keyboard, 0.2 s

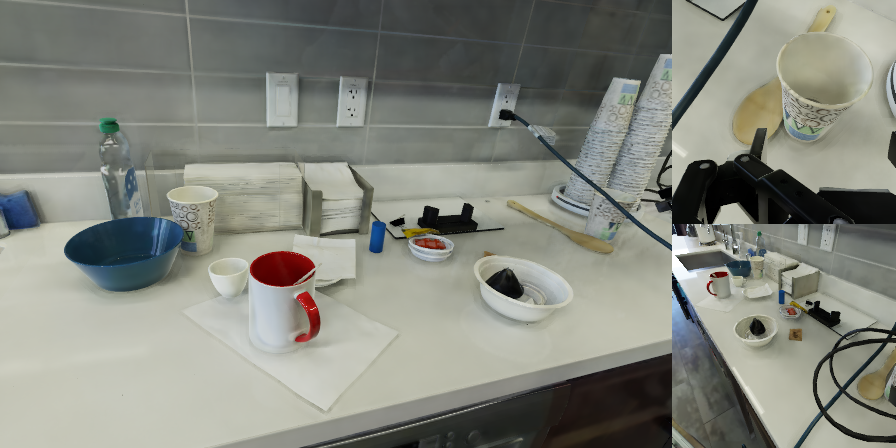R 730 271 783, -57 64 52, 63 -6 78, 84. Camera 395, 3 44 90, 100 -8 0

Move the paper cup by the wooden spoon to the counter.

-
